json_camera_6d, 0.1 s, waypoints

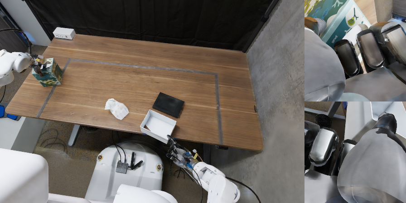R 78 196 847, -75 -58 33, 0 -50 -86, 71, tips -28 -129 243, -28 -216 242, -3 -143 149, 20 -139 146, 38 -146 136. L -647 -167 978, -30 54 79, -21 -84 49, 13, tips -17 149 236, -19 170 236, -4 148 150, 15 150 144, 34 154 132. Camera 876, 0 -50 -87
{"right": {"position": [0.078, 0.196, 0.847], "rotation": [-0.666, 0.645, -0.375, 0.001, -0.502, -0.865], "gripper": 0.071, "thumb": [-0.028, -0.129, 0.243], "index": [-0.028, -0.216, 0.242], "middle": [-0.003, -0.143, 0.149], "ring": [0.020, -0.139, 0.146], "little": [0.038, -0.146, 0.136]}, "left": {"position": [-0.647, -0.167, 0.978], "rotation": [-0.930, 0.022, -0.368, -0.215, -0.843, 0.493], "gripper": 0.013, "thumb": [-0.017, 0.149, 0.236], "index": [-0.019, 0.170, 0.236], "middle": [-0.004, 0.148, 0.150], "ring": [0.015, 0.150, 0.144], "little": [0.034, 0.154, 0.132]}}

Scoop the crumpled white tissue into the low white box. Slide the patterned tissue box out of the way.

{"right": {"position": [0.077, 0.194, 0.842], "rotation": [-0.656, 0.658, -0.369, -0.009, -0.496, -0.868], "gripper": 0.026, "thumb": [-0.028, -0.129, 0.243], "index": [-0.028, -0.216, 0.242], "middle": [-0.003, -0.143, 0.149], "ring": [0.020, -0.139, 0.146], "little": [0.038, -0.146, 0.136]}, "left": {"position": [-0.645, -0.168, 0.977], "rotation": [-0.938, -0.016, -0.345, -0.168, -0.851, 0.497], "gripper": 0.000, "thumb": [-0.017, 0.149, 0.236], "index": [-0.019, 0.170, 0.236], "middle": [-0.004, 0.148, 0.150], "ring": [0.015, 0.150, 0.144], "little": [0.034, 0.154, 0.132]}}
